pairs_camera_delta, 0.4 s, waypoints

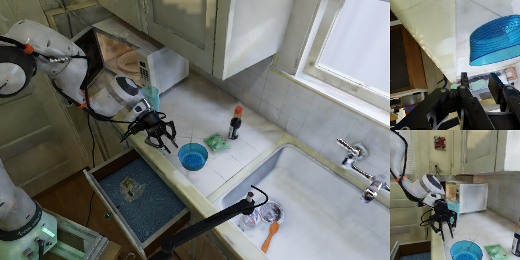R -88 71 961, 62 78 -5, 76 -59 28, 32. Camera 827, 1 -70 -72

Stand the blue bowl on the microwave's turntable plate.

position x=+8 y=+6 z=+7 rotation rx=+1.9 ry=+1.2 rz=+2.5
